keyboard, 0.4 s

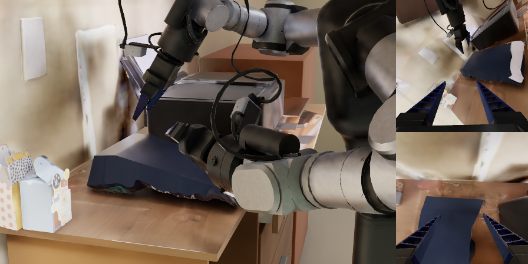R -131 273 1307, -54 83 12, 22 -1 98, 103. L -23 267 980, -44 3 90, 67 67 31, 78. Camera 424, 0 24 97, 100 0 0

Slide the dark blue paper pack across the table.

R> a6 f4 s2 L> d22 f1 w8 k1 e4 j4 x1
